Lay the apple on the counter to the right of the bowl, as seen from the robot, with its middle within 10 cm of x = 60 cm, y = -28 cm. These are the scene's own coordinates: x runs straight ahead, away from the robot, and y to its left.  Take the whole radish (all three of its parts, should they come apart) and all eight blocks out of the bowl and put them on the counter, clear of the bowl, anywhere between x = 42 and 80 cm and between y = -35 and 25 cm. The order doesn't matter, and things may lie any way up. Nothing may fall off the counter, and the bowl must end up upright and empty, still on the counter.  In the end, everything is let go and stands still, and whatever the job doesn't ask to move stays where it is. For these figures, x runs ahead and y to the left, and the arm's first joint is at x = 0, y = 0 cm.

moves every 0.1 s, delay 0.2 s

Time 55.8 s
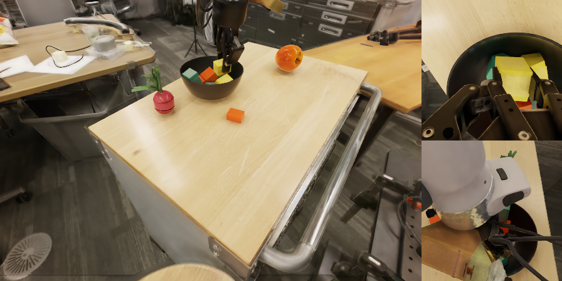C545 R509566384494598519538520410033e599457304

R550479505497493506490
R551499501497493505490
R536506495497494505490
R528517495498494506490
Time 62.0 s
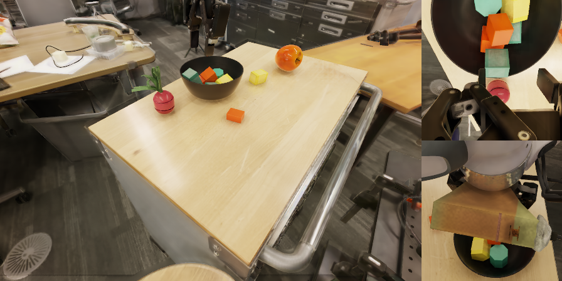C545 R494552371487599489558499419063e596461308

R491516505500503498500
R492515505500503498500
R492512506500503498500
R492509507501503498500
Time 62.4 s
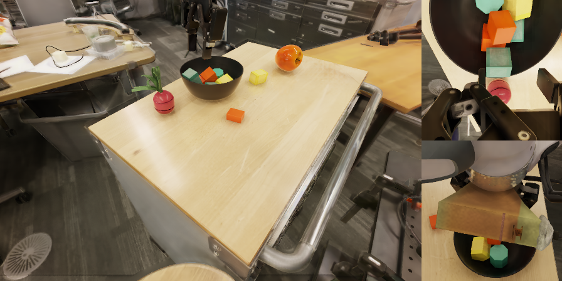C545 R493554371487599488558498419063e595463309

R493507508501503498500
R494507508501502498500
R494507508501502498500
R496507508
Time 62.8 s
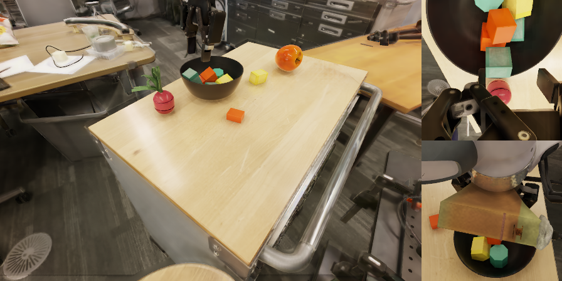C545 R492555371488598488558497419063e594464309

R497505506
R499502503
hold
R501498500
